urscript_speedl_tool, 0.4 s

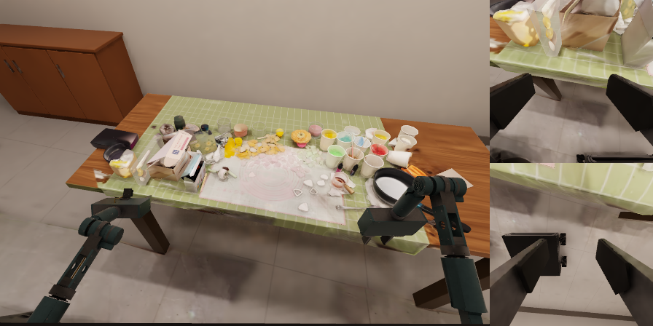R 421 721 337, 0 100 -1, 100 0 0, 53. L -403 731 503, 0 65 76, 100 1 0, 80. Base. Camera 824, 0 73 69, 100 0 0

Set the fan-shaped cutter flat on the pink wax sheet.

speedl(in_tool([0.000, 0.000, 0.000, 0.00, 0.00, 0.00]), a=5) # right
rq_move(88) # right
speedl(in_tool([0.000, 0.000, 0.000, 0.00, 0.00, 0.00]), a=5) # left
rq_move(3) # left
set_base([0.048, 0.002, 0.092])
